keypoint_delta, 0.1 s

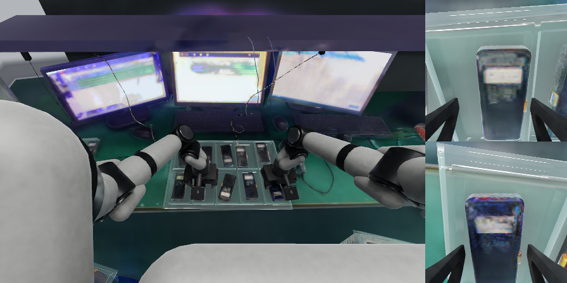R 233 673 428, 0 100 0, -99 0 -14, 62. L -38 667 425, 0 100 0, -100 0 6, 72. Base. Camera 695, 0 72 70, 100 0 0

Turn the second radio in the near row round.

R500504500505499500496499499 L500500500495500501504500500
